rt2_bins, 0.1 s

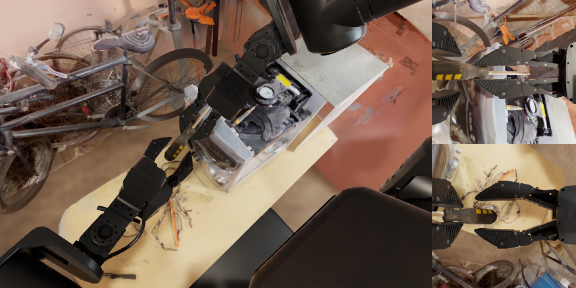R 396 -46 373, 17 53 -83, 86 32 39, 21. L 384 4 354, 49 -70 -52, -87 -32 -38, 50. Camera 172 54 816, 33 -26 -91, -62 -78 0

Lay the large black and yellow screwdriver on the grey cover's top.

0 127 119 133 127 128 128 255 121 143 130 131 131 122 136
